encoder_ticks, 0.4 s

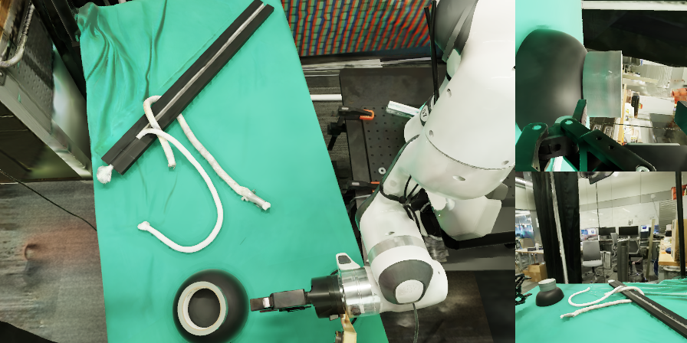R joints 44 30 17 -130 -125 107 -115, 457 453 109, 97 15 -19, 19 6 98, 81. Camera 449 525 890, 1 -42 -91, -100 -3 0
2550,2387,2243,567,622,3262,739,81

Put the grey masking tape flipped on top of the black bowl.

2551,2321,2252,511,656,3273,720,80
